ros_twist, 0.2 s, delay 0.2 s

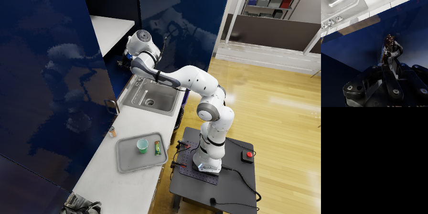R 661 -176 668, 59 -26 -76, 40 92 0, 16. Camera 163 588 1287, 20 -61 -76, -95 -30 0

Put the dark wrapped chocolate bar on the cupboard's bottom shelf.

twist: {linear: {x: 0.007, y: -0.006, z: 0.002}, angular: {x: -0.02, y: 0.00, z: -0.02}}
gripper: {position: 0.004}
